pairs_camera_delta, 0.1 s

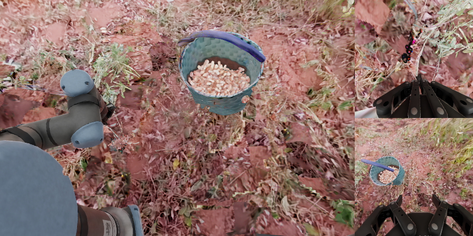R 398 -86 405, 5 -4 100, 100 5 -5, 88. L -288 19 808, -10 35 93, 69 -64 32, 4. Camera 813, -3 -48 -88

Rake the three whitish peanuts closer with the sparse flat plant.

L: position x=+0 y=+38 z=-12 rotation rx=+0.4 ry=+2.0 rz=+4.1 grip=-4
